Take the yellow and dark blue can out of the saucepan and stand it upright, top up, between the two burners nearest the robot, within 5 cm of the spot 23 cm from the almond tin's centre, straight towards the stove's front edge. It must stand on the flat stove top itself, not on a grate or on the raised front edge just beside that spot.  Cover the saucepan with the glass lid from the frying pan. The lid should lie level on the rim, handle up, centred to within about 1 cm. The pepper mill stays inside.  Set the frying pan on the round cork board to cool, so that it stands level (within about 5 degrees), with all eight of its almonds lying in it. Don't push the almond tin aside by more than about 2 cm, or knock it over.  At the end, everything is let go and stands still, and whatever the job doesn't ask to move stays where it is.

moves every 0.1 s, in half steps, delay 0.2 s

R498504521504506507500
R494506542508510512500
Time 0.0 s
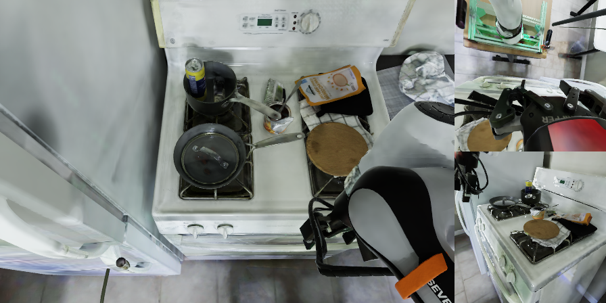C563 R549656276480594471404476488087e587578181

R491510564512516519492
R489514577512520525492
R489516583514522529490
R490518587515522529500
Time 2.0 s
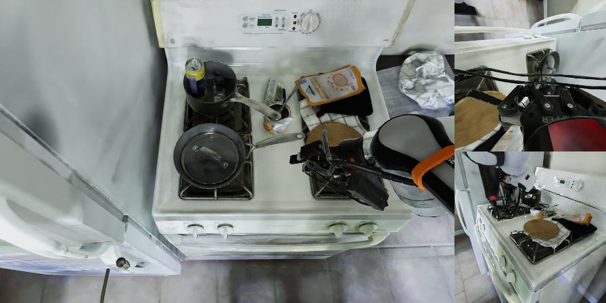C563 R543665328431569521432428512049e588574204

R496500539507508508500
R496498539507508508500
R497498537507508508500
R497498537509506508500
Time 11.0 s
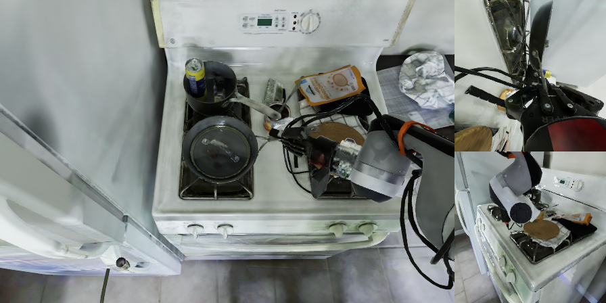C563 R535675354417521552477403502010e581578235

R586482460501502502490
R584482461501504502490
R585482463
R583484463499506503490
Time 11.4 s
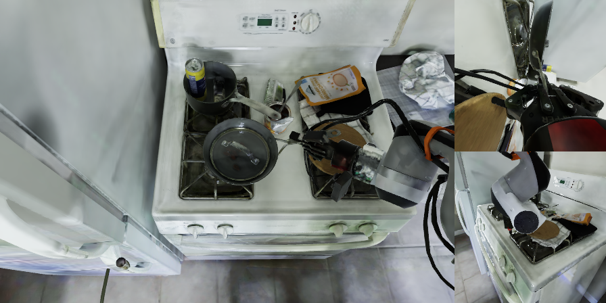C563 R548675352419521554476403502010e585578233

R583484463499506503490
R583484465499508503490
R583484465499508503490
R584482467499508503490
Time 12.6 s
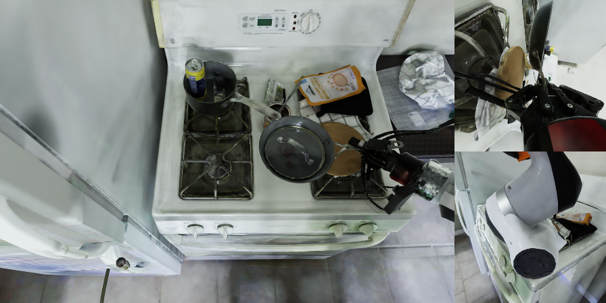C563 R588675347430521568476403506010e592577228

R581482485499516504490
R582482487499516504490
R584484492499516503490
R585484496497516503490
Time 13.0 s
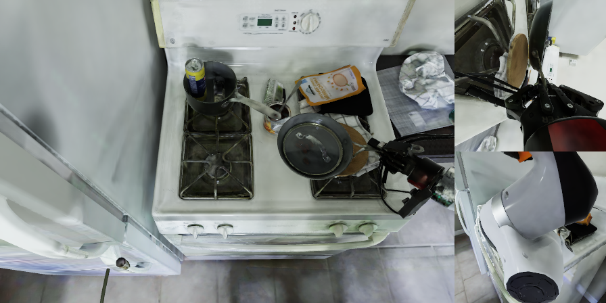C563 R600675345436521574477403508010e594577227

R580486500497514505490
R564490503497510505490
R553500502497508503490
R543510503497506503490
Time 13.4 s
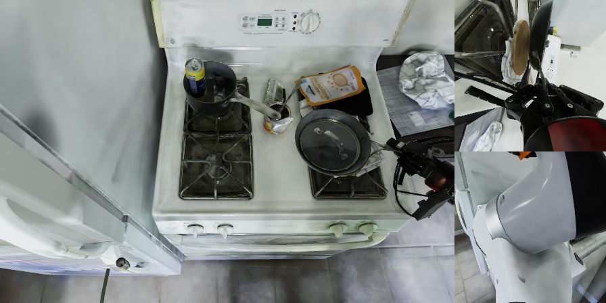C563 R612673345442520579478403509010e595577227

R537514503497506503490
R533512504497506503490
R529508505499506503490
R523506505
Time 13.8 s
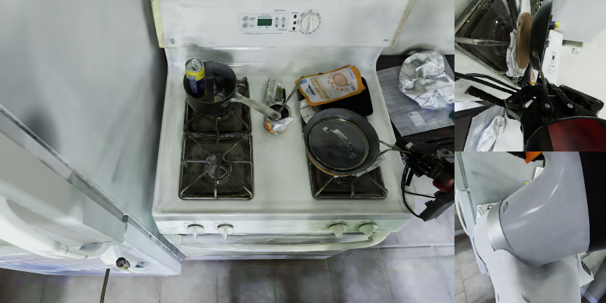C563 R617675345444522580477403511010e596578229

R516508505501504502490
R514510504
R511512503500504500490
R511508503
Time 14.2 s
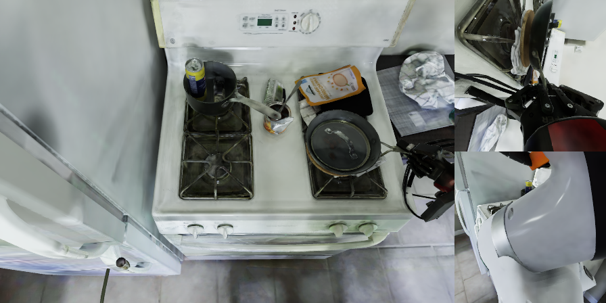C563 R618677345444523580477403512010e596578231

R511502503
R512498505
R511498503
R511498503
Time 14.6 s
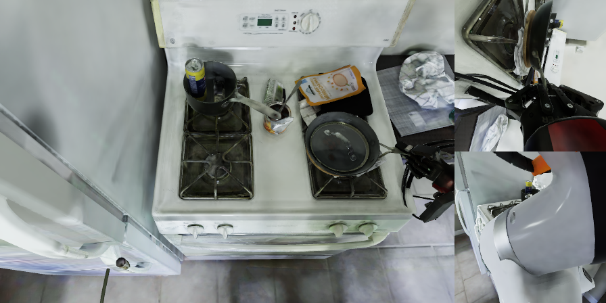C563 R618679345445523580477403512010e596579232

R509498503
R505498503
hold
hold
hold
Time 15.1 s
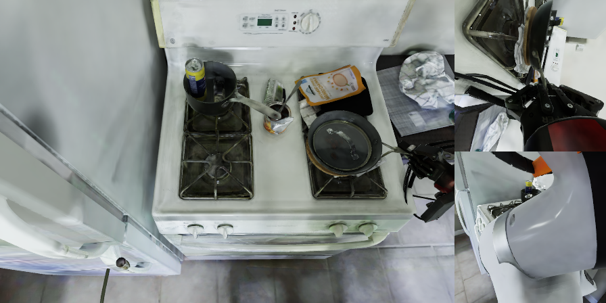C563 R620679346446523581477403512010e596579232

hold
hold
hold
hold
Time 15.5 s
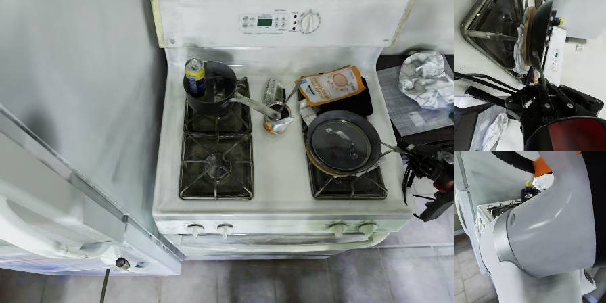C563 R619678346445523581477403512010e596579233

R502500499500500500535
R502500499500500500535
R502502499500500500534
R502516493496500495524
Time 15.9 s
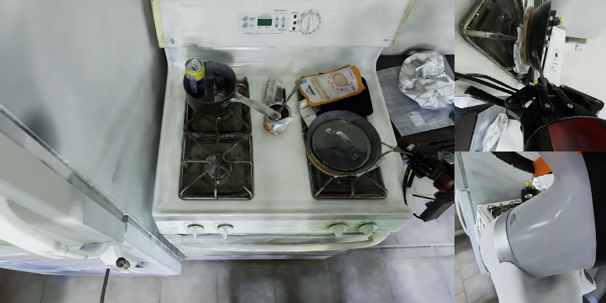C563 R619676347445520581479403510021e597579232

R501522491494500495515
R499524490494498495505
R497524490494498495500
R497524490494498495500
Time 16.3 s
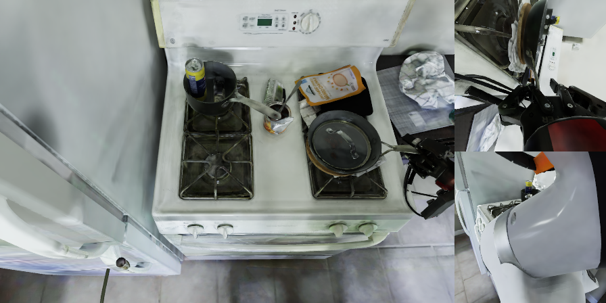C563 R620675347445519582480403509045e597579232

R498524492494498495500
R498520492496498495500
R496516495
R497510499
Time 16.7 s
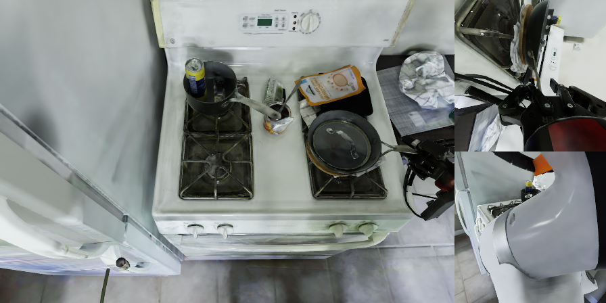C563 R620677346446521581479403511045e597579232

R498506501
R491504473
R486502444
R487498447
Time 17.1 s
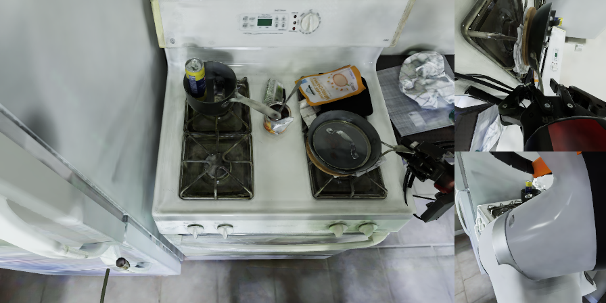C563 R619679344445523580477403512045e597578231

R481474435502500499500
R475452428505500494500
R476448436505500496500
R461414462507496489509
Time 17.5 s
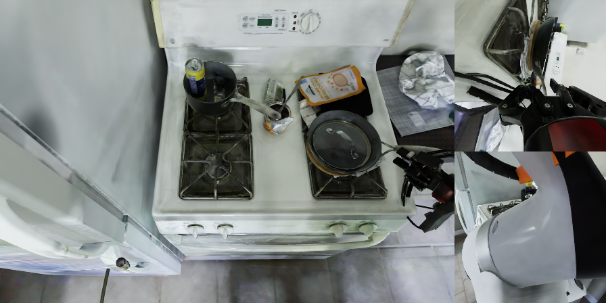C563 R617681338444526579475404514045e596577226

R448390489507492483509
R430378512507488477511
R416376525507486475505
R409398529505486475508
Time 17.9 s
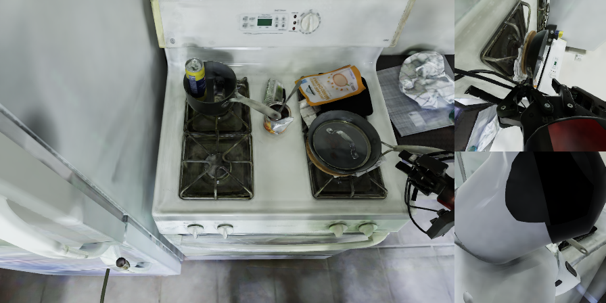C563 R612670335443529577465407510054e594575212

R410422529503488478500
R424446526500490481500
R426464530501490483500
R423474535500490481500
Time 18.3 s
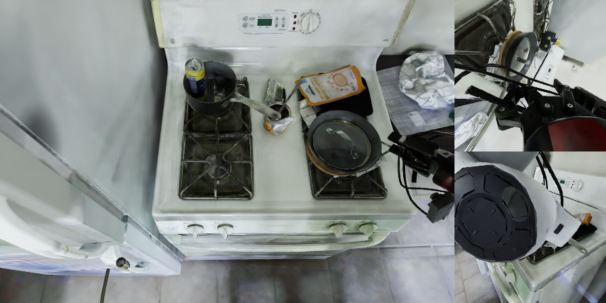C563 R598658340442535574451413503062e591574202

R429480535499490484500
R422484538501490483504
R420486540501490483500
R427488540501492483500
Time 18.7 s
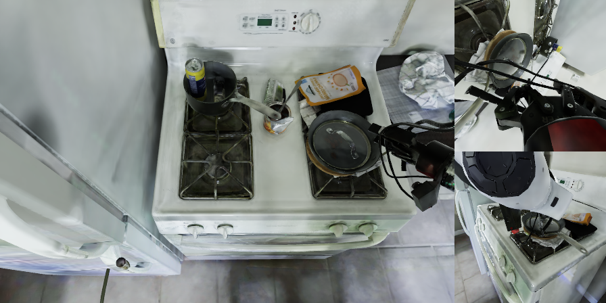C563 R587655344442541570442418499063e589574201

R424490543501490483500
R421494548500490481500
R427496546499490484500
R423498550498490482500
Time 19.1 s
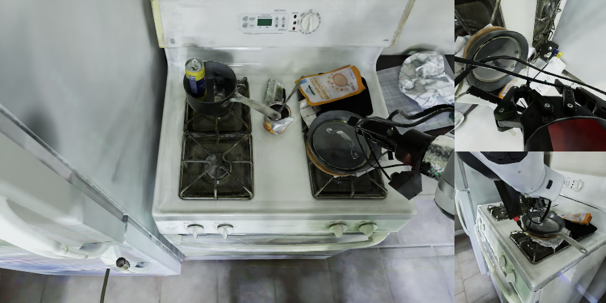C563 R575653349443546568434425495066e587574202

R420500551498490482500
R425500549499492484500
R422500550499492484506
R418500553498492482506
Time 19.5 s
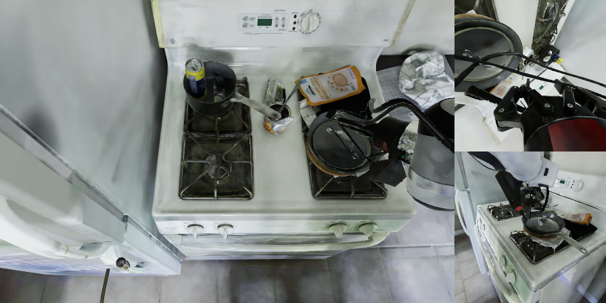C563 R564653354444551565426433489066e585574207

R425500549497492484500
R420500551497492484500
R418500553499490484500
R424502551499492484500
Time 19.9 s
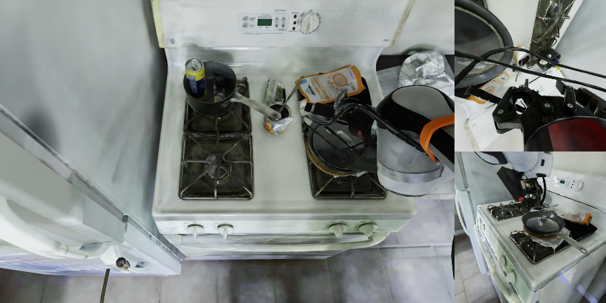C563 R553652359446557562420442484073e583574212

R420502553499492484500
R416504554498492482500
R422504550497494484500
R418504551497492484505
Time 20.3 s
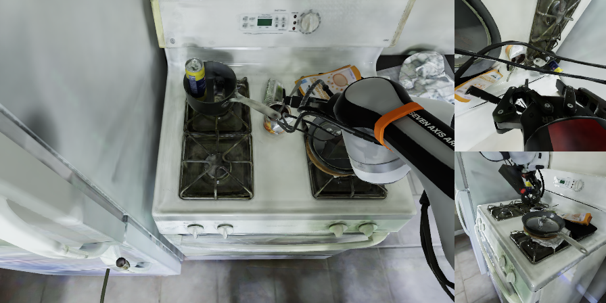C563 R541651365449562560415452478073e580574218

R415504555499492484505
R422504552500494485500
R418504553500494485500
R415506555499492484500
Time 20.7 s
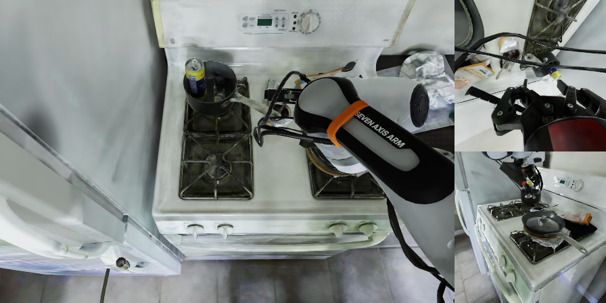C563 R530651370453567558412461473078e578576225

R422506550498494486500
R418506551498494486500
R415508555497492484500
R422508550498494486500
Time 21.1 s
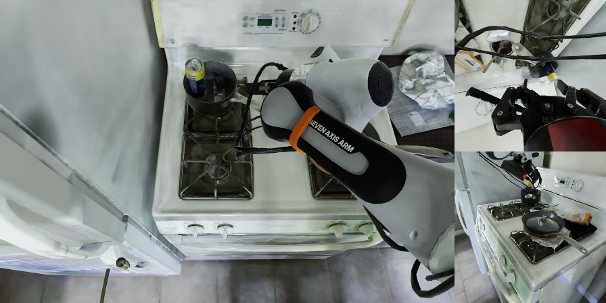C563 R518650376457571556410471467078e575578232

R418510551497492484506
R416510552496492482506
R425512549495492483500
R424512551495492483500
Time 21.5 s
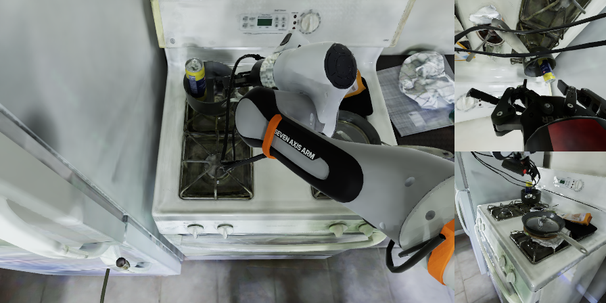C563 R506649381461573556410481462084e571581240

R428512550494494481500
R432512549494494481500
R451514539494498487500
R459514536494498489500
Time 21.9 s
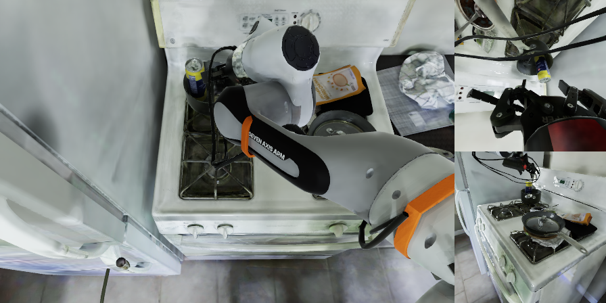C563 R493648387465576554411491456084e566586247

R468514531494500489500
R469514529492500488500
R472514524493500490500
R475514521493502492500
